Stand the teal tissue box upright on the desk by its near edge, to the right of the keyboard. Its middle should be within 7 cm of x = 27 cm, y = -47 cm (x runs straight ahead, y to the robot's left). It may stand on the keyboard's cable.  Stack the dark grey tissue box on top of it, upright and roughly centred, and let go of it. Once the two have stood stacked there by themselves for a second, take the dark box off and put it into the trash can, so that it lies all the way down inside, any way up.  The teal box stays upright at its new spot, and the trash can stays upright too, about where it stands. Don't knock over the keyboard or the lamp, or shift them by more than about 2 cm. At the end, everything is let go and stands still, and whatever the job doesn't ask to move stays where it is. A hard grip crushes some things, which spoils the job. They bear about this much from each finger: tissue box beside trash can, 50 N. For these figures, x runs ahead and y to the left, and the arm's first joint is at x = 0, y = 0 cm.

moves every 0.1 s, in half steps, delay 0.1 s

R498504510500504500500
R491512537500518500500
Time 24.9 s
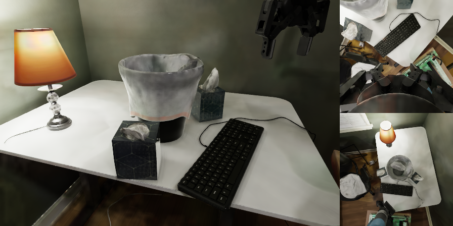C526 R560526363501600500594499533085

R482526575500538500500
R477542615500558500500
R479558643500572500500
R488572663500580500500
R500584668500584500500
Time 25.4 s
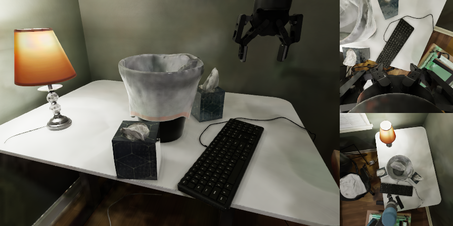C526 R556534385501600501600499496085

R511590665500584500500
R521592652498578501500
R528586630498568501500
R527570600498554501500
R520546561500536500500
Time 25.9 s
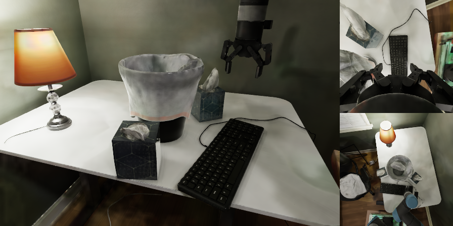C526 R559553419500600500580500440085

R510522526500516500500
R503508505
R502504499
R502504499
R502504499
R501504497
R501504497
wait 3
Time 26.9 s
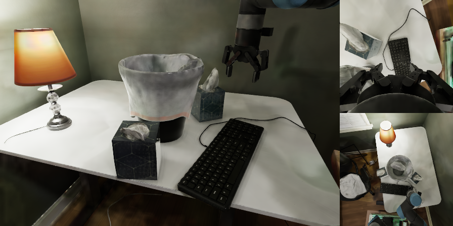C526 R561557425500600500573500431085

hold
R493504514500506500500
R475516550500520500500
R450534596500540500500
R432556627500554500500
R425570632500558500500
R432572614500552500500
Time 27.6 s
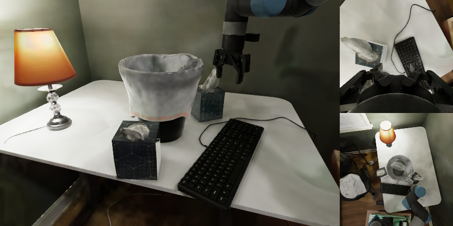C526 R553565442500600500553500415085

R451552578500536500500
R475524536501516502500
R491504509
R496498500
R496496502
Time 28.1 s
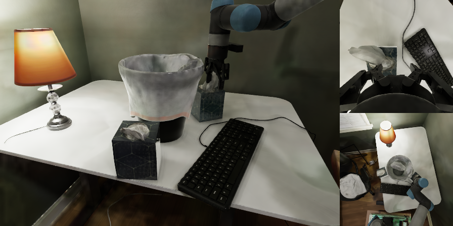C526 R545574454500600499535500406085

R498496501
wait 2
R498506501502500499491
R498516501502502499491
R498524501500502500483
R500526500499502498491
R500528500499502498483
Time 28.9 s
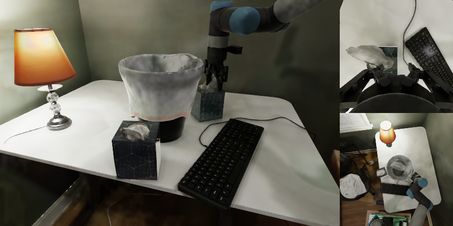C526 R545576455500600501534501406071

R502530499499502498491
R502530499500502500484
R502530499500502500492
R503528501500502500492
R502528499
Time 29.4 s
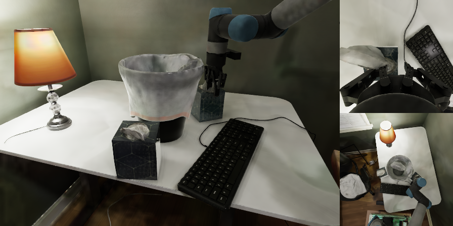C526 R544581455500600501533501406050

R502522499
R502520499
R502514499
R502512499
R502508499497500499460
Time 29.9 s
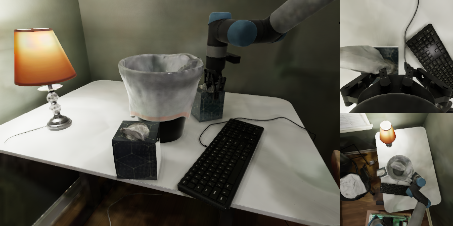C526 R544584455500600501533501405050

R502508499497500499460
R502506499497500499460
R502506499500500500468
R502504499500500500483
R502502499500500500493
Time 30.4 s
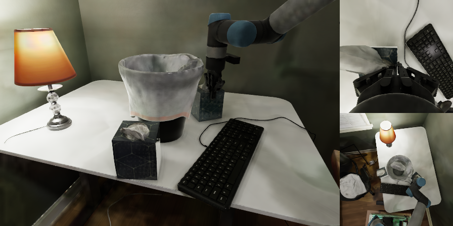C526 R544584455500600501533501405007

R503500496497500499494
R503500496497500499494
R502500499500500500494
hold
hold
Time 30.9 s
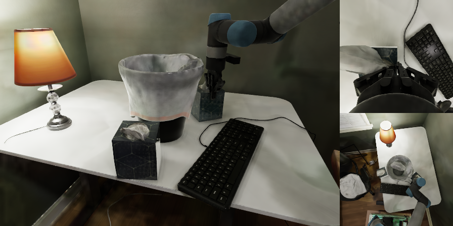C526 R545584455500600500533500405006

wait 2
R502490499
R502480499
R502470499
R501466502
R499466503
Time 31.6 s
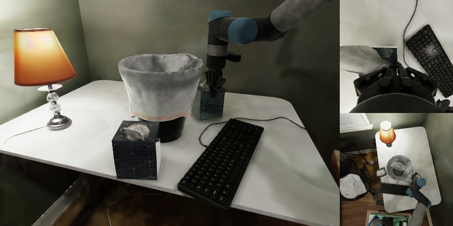C526 R545582454500600500533500405006

R500466504
R500464504
R499462503
R499472503
R499484503
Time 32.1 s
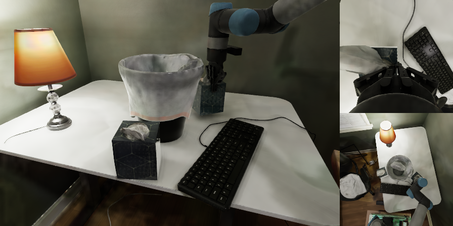C526 R545576454500600500533500405006

R499492503
R499492503
R499494503
R499496503
hold
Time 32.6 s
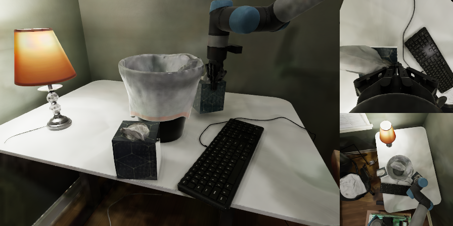C526 R545575455500600500533500405006

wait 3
R521498503500508500494
R577496508500530500494
R652496508500558500494
R713498497498584501494
R742500479498598501494
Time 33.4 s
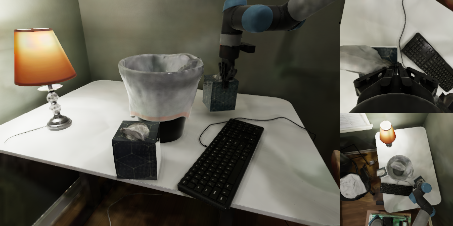C526 R562574456500600500510500401006

R741504457500604500494
R713508441500596500494
R665510438500580500494
R604508453498552501494
R546506476500524500494
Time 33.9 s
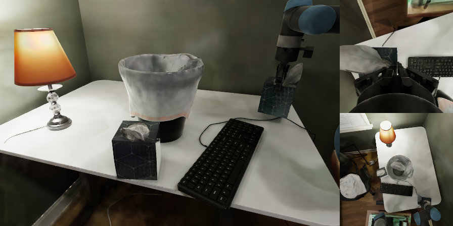C526 R609574446500600500442500418006

R510504493
R499504498
R499504498
R501504497
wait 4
R500512500
R500524500
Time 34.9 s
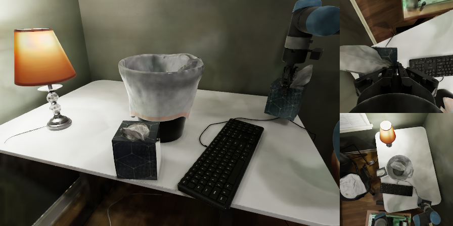C526 R612575444500600500437500422006

R500534500
R499534498
R499530498
R499526498
R500520500
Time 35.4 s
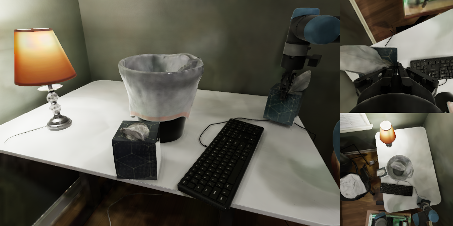C526 R612581444500600501437500422006

R499516498
R499510498
R499508498
R500504500498500501540
R500504500498500501540
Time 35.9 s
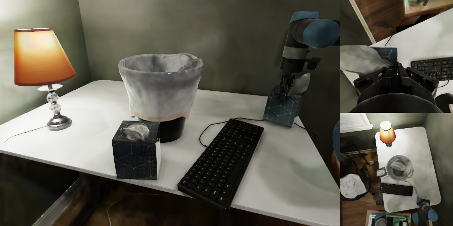C526 R612583444500600500437500422006

R499504498498500501540
R499504498500500500537
R500502500500500500525
R500500500500500500512
hold
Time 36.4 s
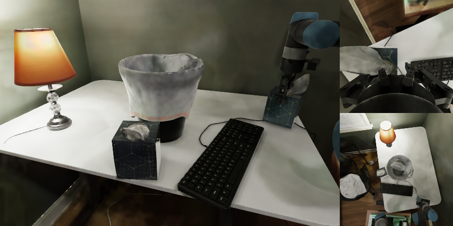C526 R612584444500600500437500422056

hold
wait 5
R500490500
R500480500
R500470500
R501468502
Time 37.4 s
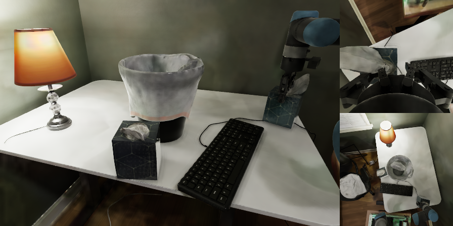C526 R612582444500600500437500422056

R501468502
R499468503
R499468503
R499466503
R501478502
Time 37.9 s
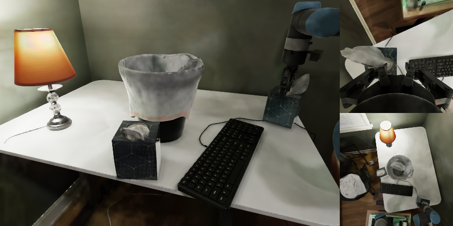C526 R612576444500600499437499422056

R501488502
R501496502
R501496502
R501496502
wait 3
R491498500
R469496495500502500500
R433492485
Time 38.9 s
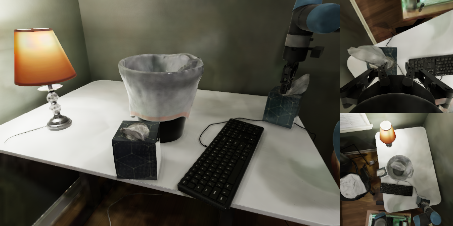C526 R611573444500600500437500422056

R397488473500506500500
R366484459500508500500
R344480441500510500500
R331478423500510500500
R323476402500510500500
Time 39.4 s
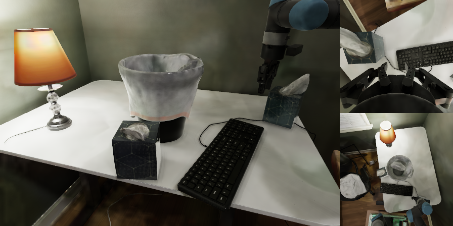C526 R585570435500600500433500426056

R322476385500510500500
R328476369500510500500
R341476356500512500500
R358476348500512500500
R377476346500510500500
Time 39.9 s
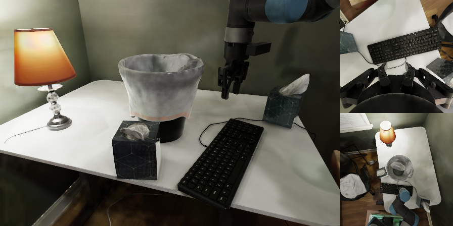C526 R547565407500600500427500432056

R397480352500508500500
R420482363500508500500
R439486385500508500500
R458488411
R474492446
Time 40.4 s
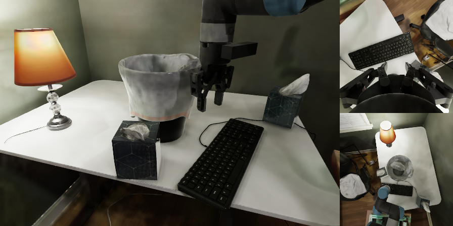C526 R527560377500600500422500437056

R490496474
R497500493
hold
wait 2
R496502500500504500500
R482504504500512500500
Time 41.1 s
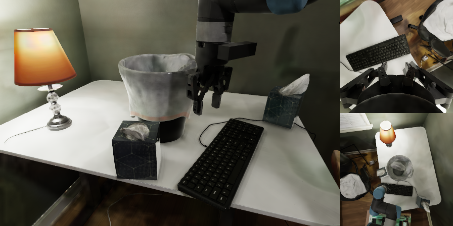C526 R524560372500600500422500438056

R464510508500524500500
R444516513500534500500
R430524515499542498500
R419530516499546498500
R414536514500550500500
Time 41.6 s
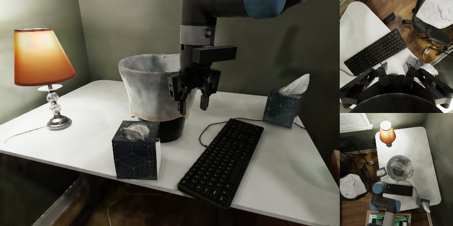C526 R514562374500600500410500457056

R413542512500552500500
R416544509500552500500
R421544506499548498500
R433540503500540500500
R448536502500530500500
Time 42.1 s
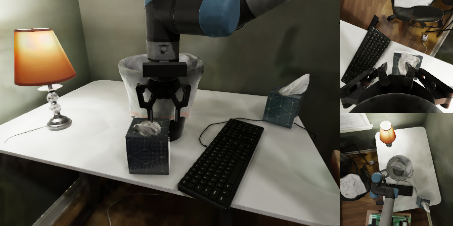C526 R495570377500600500400500495056

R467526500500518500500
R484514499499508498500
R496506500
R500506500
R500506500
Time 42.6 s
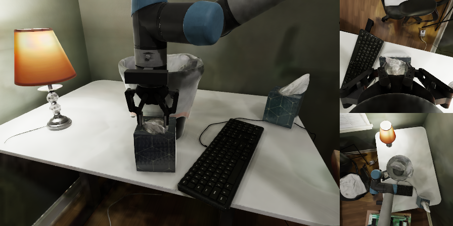C526 R490574377500600500400500506056

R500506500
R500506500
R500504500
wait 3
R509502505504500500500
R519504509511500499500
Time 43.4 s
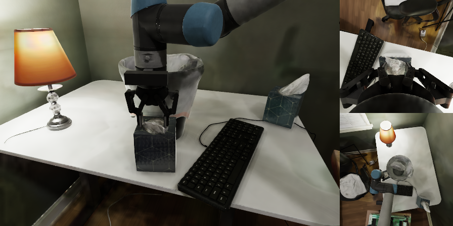C526 R490575377500600500400500506056

R528504513513500500500
R528502513513502500500
R528500513513502500500
R528500513513502500500
R530498512513500500500
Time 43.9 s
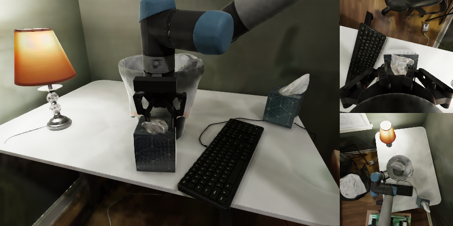C526 R496576380501600510400500507056

R529498511513500500500
R530498512515500499500
R528498513515500499500
R519506511509500500500
R508512507
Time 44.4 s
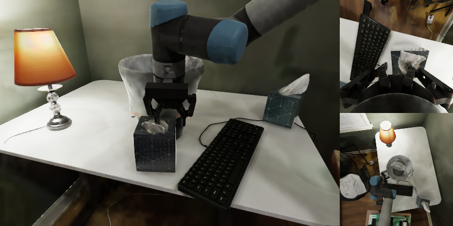C526 R502577383502598520400500507056

R502518504
R502518504
R503522505500500500494
R503522505500500500494
R504522505500500500495
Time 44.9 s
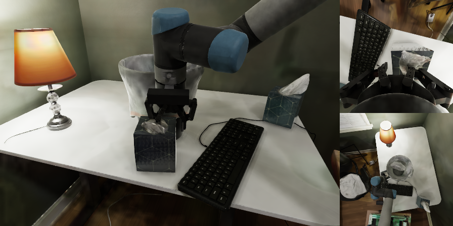C526 R502581384501598521400500507053

R504520505
R504518505
R502514504
R504510503
R504508503
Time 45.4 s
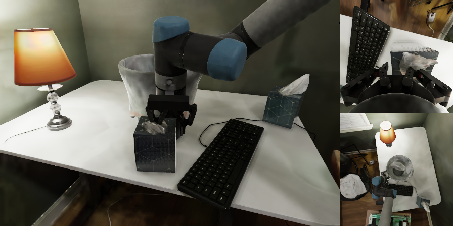C526 R502584384501598521400500507050

R504504503500500500460
R503502501500500500460
R503502501500500500460
R503502501500500500467
R504496498500500500481
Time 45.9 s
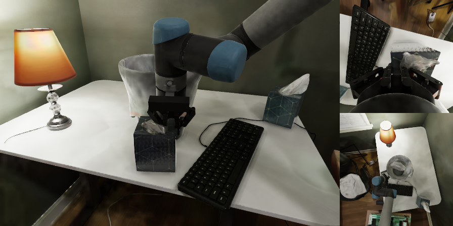C526 R502585384501598521400500507018

R504500500500500500483
R503498501500500500483
R501496502500500500483
R501496502
hold
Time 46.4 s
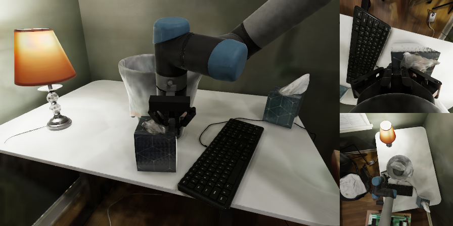C526 R503585384502598521400500507017

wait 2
R500490496
R499482489
R499476485
R497476484
R497476484
R497476484
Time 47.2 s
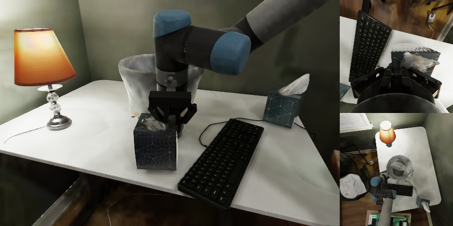C526 R503581382502598521400500507017

R498474486
R496474486
R495474485
R497474484
R497482488
